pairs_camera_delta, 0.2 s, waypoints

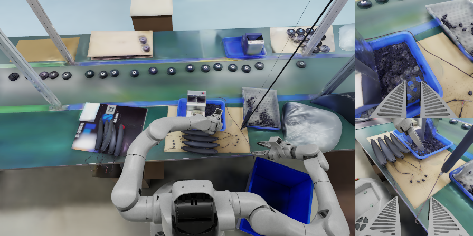R 474 184 1308, -49 5 87, 61 -70 38, 69. L 261 31 1455, 27 -1 96, 89 40 -24, 30. Camera 1341, -2 -49 -87

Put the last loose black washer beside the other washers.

R: position x=+0 y=+0 z=+0 rotation rx=+0.0 ry=+0.0 rz=+0.0 grip=+1 | L: position x=+0 y=+1 z=+4 rotation rx=-0.1 ry=-0.1 rz=-0.2 grip=-4
